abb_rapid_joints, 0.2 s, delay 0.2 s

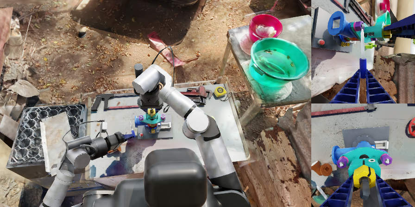R joints -111 -13 70 -33 -97 97 -40, 441 26 249, -1 0 -100, -6 -100 0, 40. L joints 5 55 7 -133 93 54 47, 327 130 230, 44 -76 -48, 11 -48 87, 13. Camera 18 17 1204, 44 -1 -90, -6 -100 -2
T_ROB_R: MoveAbsJ [-111.0,-13.1,69.9,-32.5,-97.1,97.4,-40.4], vmax, fine, tool0;
T_ROB_R: g_MoveTo 40.3;
T_ROB_L: MoveAbsJ [5.1,54.5,6.9,-132.6,92.7,54.3,46.8], vmax, fine, tool0;
T_ROB_L: g_MoveTo 13.1;

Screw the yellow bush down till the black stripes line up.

T_ROB_R: MoveAbsJ [-110.1,-15.1,69.7,-36.1,-97.5,96.6,-29.0], vmax, fine, tool0;
T_ROB_R: g_MoveTo 26.2;
T_ROB_L: g_MoveTo 0.0;
